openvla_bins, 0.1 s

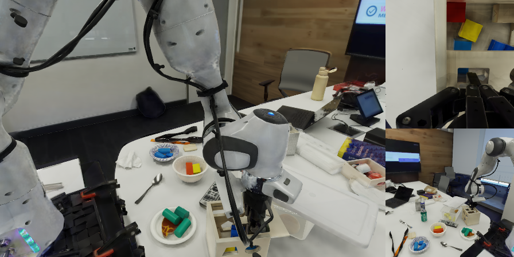R 160 276 627, 1 88 47, -11 -46 88, 0. Camera 651, 0 -89 -45

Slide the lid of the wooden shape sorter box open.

122 123 128 128 128 128 0
